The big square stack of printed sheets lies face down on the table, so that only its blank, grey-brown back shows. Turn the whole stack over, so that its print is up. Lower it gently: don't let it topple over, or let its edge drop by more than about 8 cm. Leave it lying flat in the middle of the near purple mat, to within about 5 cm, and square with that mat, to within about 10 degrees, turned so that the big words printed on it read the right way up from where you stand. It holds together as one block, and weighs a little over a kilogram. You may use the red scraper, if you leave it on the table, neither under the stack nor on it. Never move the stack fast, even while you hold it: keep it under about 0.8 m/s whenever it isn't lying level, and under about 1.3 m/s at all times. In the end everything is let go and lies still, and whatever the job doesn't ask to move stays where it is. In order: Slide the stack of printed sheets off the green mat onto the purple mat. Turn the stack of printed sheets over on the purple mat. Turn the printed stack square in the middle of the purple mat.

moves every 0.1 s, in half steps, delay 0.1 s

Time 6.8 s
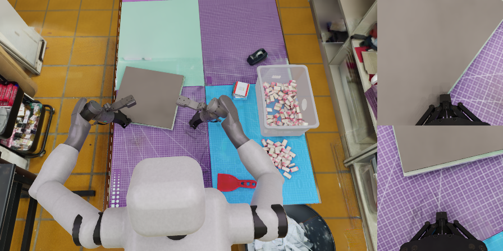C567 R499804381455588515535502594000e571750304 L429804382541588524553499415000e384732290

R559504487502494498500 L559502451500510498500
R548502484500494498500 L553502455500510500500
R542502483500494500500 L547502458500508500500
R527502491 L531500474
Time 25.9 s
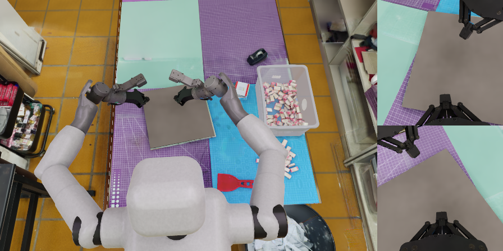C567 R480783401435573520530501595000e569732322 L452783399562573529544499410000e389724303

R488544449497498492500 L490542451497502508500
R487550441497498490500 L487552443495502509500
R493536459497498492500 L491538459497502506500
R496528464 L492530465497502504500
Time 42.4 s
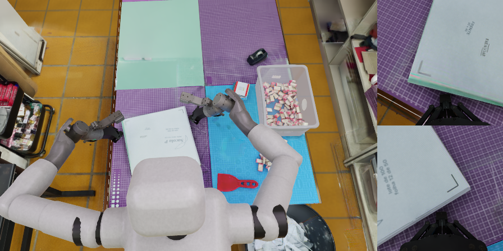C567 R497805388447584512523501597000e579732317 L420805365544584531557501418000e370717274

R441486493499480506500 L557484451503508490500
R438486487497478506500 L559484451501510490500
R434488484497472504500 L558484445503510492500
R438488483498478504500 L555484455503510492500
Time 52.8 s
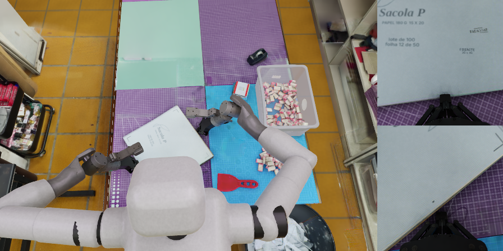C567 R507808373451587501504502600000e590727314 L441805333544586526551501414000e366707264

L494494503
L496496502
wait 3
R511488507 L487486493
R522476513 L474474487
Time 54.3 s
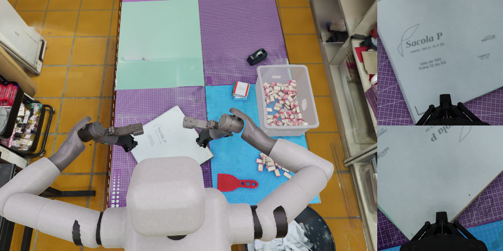C567 R506795353453588506515501599000e601725304 L441793352546588513524502403000e370712278

R490502431500508498500 L511502573500520502500
R489502429500508498500 L509506573500520502500
R492504431500508498500 L511506571500520502500
R489506429500506498500 L509508571498520504500
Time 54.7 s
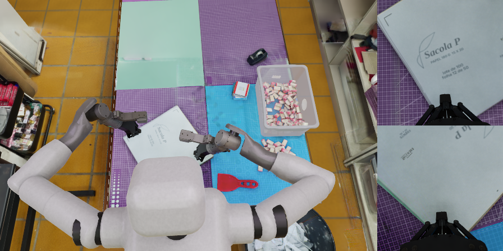C567 R503795339455589509521501598000e604729296 L444794366547588505508502400000e378716293

R489508429500508498500 L509510571498520504500
R488508435500508500500 L508508566500518502500
R491506457 L503506542500510502500
R494508466498504500500e501506488 L502508534498508502500
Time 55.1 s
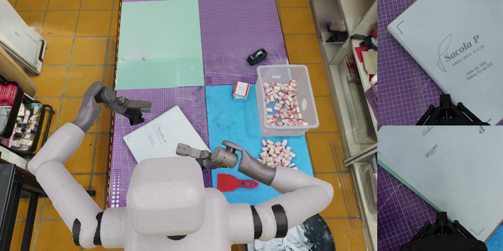C567 R501796326457589511526500597000e604735289 L446795379546589499494502400000e389717307

R497510472e501506490 L504512532498510502500
R498512470500504498500 L506510532500508502500e539484538
R499512476 L501510524500506502500e532482530
R496508480 L494508521500506504500
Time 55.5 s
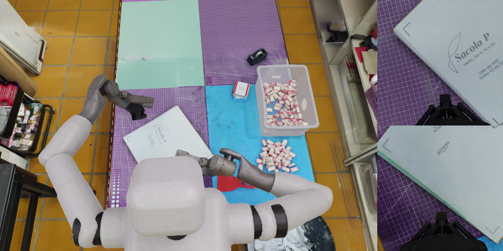C567 R500798320457590512528500596000e604737286 L447797385545589495487501401000e396717313

R500506486500502498500e500498502 L500506516
R501506490e501496506 L502504514498504500500
R501504494 L499506512498506500500
R501504494502502500500 L499506512e522486517
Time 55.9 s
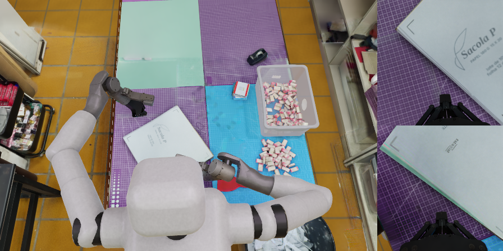C567 R500799316458590512529501596000e604737285 L447798388544589493483501401000e401716317

R501506490 L499506510500502502500e520482518
R499504492500504498500e501494508 L495504509
R500502500e502492514 L498502504
R503500508
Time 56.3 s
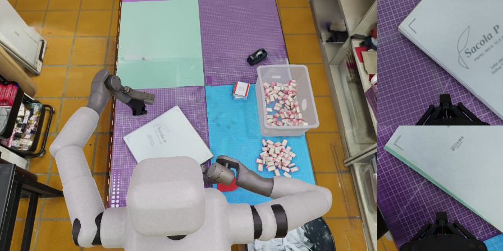C567 R499799314458590512531501595000e604737285 L447799390543590493482501402000e404714320

R503502508
R503502506
R503502506
R503502506
R502502504
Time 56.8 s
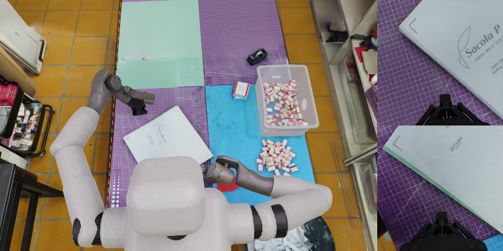C567 R499799314458590513531501595000e604737286 L447799390543590493482501402000e404714320

hold
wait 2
R498526504 L502526498
R495554509 L507552491
R490546513 L512552478
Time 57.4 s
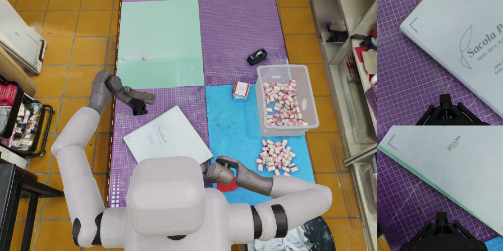C567 R499803316458590514531500595000e603737286 L448801391544590493482502402000e405715320

R486526516 L513532474
R485506522502500502500e491496529 L513514476498502500500
R487498522e493490529 L511510474
R491492527506500501500 L513510476496504498500
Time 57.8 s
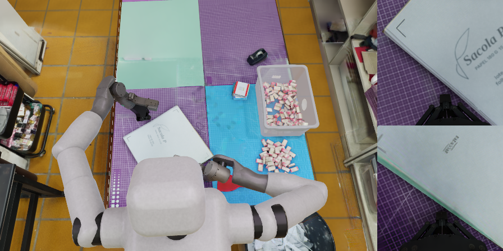C567 R497808318458590513531501595000e601738290 L451807387544590492481501402000e404717319

R492490531508500503500 L518512470494506497500e498490502
R500486548509500505500 L503510457494502497500e475486491
R510482565511502507500 L484508448496502497500
R515484575513502505500 L477508444491494495500
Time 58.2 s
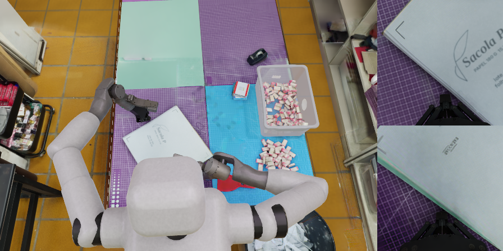C567 R497808319457590510529503596000e602735292 L449807385545589494483502401000e401715317

R513482575515500504500e511464527 L486506449491486495500
R510482569513498505500e509464527 L494506450493486493500
R510482567511498505500 L496504450493486493500
R502482566511498505500 L498504448493484493500
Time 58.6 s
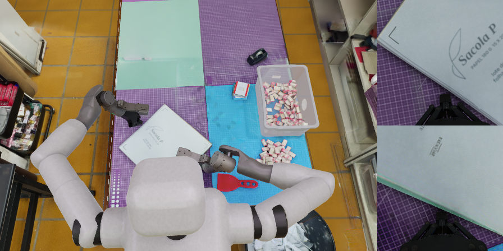C567 R501808327456589511528502596000e604729296 L440807380546589500497501400000e390713310

R498480565511498507500 L499502446495482493500
R496480565509496507500 L499502444495482493500
R496480563509496507500 L501500443495484491500
R489480576509494507500 L498498434495478491500
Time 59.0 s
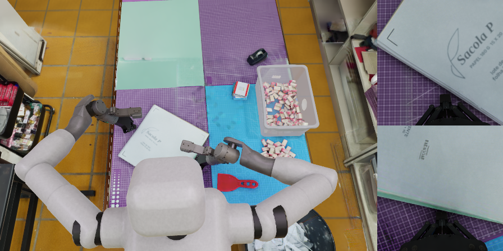C567 R504808335455589511525501597000e605726298 L434807374546588508514502401000e381712300

R484480581505492509500 L495498426497474490500
R482480567507494509500 L507498439497486490500
R476482553505496507500 L518496445497494490500
R469482542501494508500 L518494451497496492500
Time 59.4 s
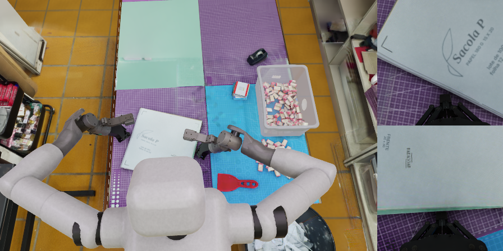C567 R506808347453588510523501597000e603724303 L428807365546587516531501405000e373710288

R471482546505496509500 L520494451497498492500
R472482538505496507500 L527494460499500490500
R469482524503494508500 L528494466499500490500
R468482522503496508500 L531494470499502492500
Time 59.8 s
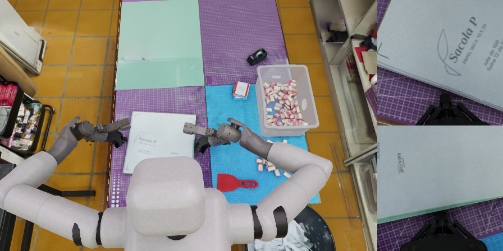C567 R505808354452587510521501598000e600724306 L425807360546587519537502407000e370708282

R468482516503496508500 L533494472499504492500
R467482512503494508500 L533494474497504492500
R467482512501494508500 L533492476497502492500
R467482510501496508500 L531492476499502492500
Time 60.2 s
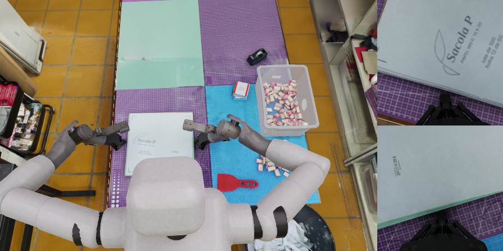C567 R504808358452587510521501598000e599724308 L424807357546587520539502408000e369708279

R467482510503496508500 L531492476499502492500
R468482504501494508500 L532492482499504492500
R470482500501494508500 L535492488499506492500
R469482496501496508500 L533492492499506492500
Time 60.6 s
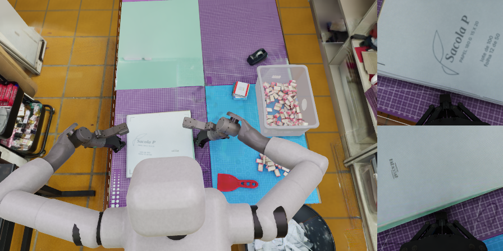C567 R504808360451587510521501598000e598724309 L424807355545586521540501408000e368707277

R467482494501496508500 L535492492499506492500
R469482494501496508500 L533492492499506492500
R469482494501496508500 L533492492499506492500
R469482494501496508500 L533492492499506492500
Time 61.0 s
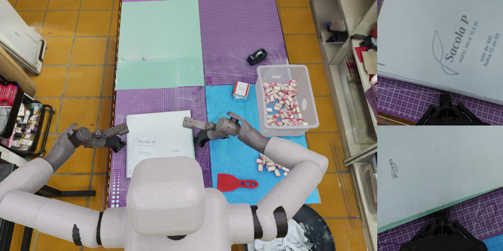C567 R504808361451587510521500598000e598724309 L424807354546586521540501408000e368707277

R469482492501496508500 L533492492499506494500
R469482492501496508500 L533492492499506494500
R469482492501494508500 L533492492499506494500
R469482492499494508500 L533492492499506492500
R469482492499496508500 L533492492499506492500
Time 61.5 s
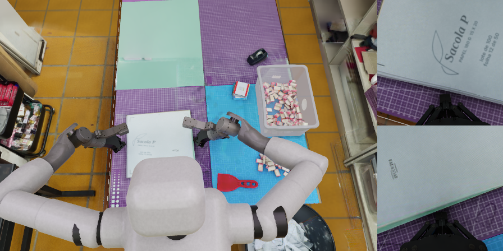C567 R504808361451587510521500598000e598724309 L424807354546586521540501408000e368707277

R469482492501496508500 L533492492499506494500
R469482490501496508500 L534492494499504494500
R485488494500498504500 L512496497500502496500
R502492500500500500500 L490498499500500500500
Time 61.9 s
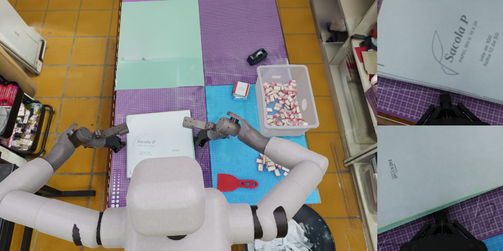C567 R504808361451587511521500598000e598724309 L424807354546587521540501408000e368707277

R518488500 L474492499
R534484500 L460488499
R540454497501500506500 L453460498502498498500
R535422492501500512500 L459430495505498491500
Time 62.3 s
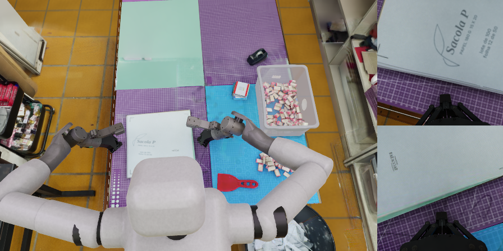C567 R509805360450586510521500598000e601721306 L419804354547586520540500408000e368705274

R535408486504500514540 L461414495507498489540
R536410480503500512540 L460416489505498489540
R537414471503500512540e547464436 L460418485505498489540
R537414469505500511540e544462430 L460418483507500489540
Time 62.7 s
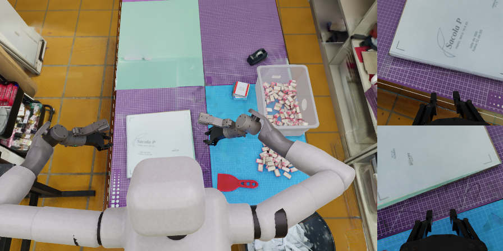C567 R516788357443581512521501598036e611713298 L412788351553581523540499408035e366700264

R523454477501502508530 L475452491505500493532
R505486491500500502516 L490484499502498500518
R498500496 L500498498500500500506
R498500496
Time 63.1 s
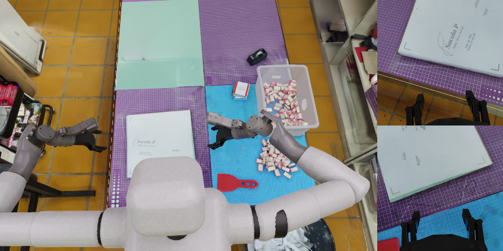C567 R521779354440579513521500598072e616709290 L408780350556579525540500409072e365697258

hold
hold
hold
hold
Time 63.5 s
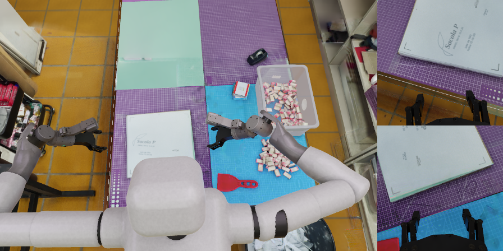C567 R520779354440579513521500598072e616709290 L408780350556579525540500408072e365697258

hold
hold
hold
hold
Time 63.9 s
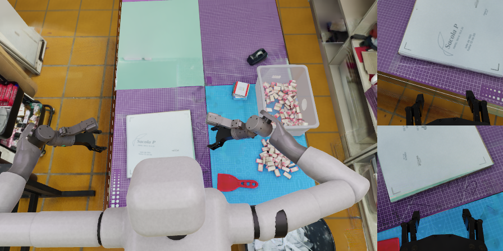C567 R520779353440579513521500598072e616709290 L407780350556579525540500409072e365697258

hold
hold
hold
hold
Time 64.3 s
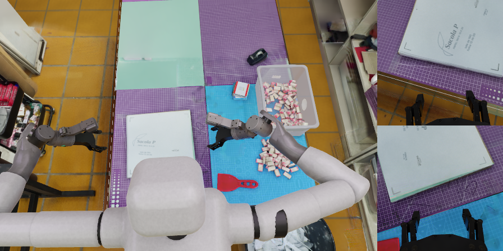C567 R520779353440579513521500598072e616709290 L408780349556579525540500408072e365697258

done
